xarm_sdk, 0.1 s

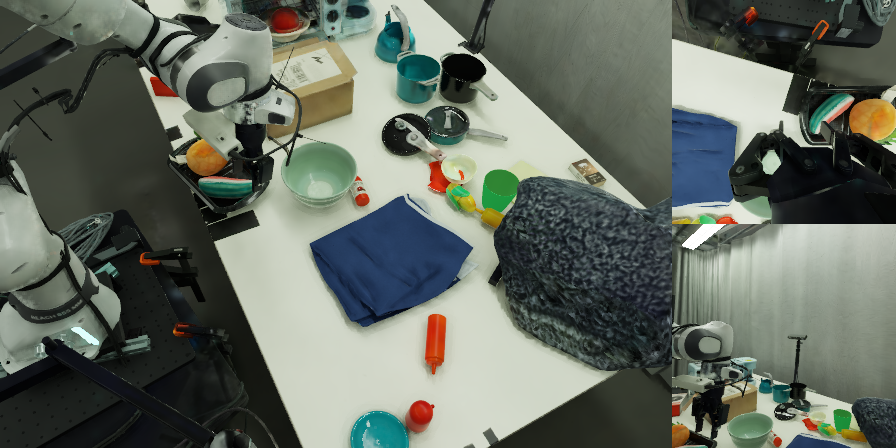R 387 110 114, -16 -6 -99, -29 96 -1, 66. Camera 255 -604 929, 25 53 -81, 91 -42 0
arm.set_servo_cartesian([387.4, 109.7, 113.9, -179.4, -9.9, -163.5])
arm.set_gripper_position(639)

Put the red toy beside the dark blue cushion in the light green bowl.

arm.set_servo_cartesian([398.0, 71.5, 115.9, -180.0, -13.0, -160.9])
arm.set_gripper_position(645)
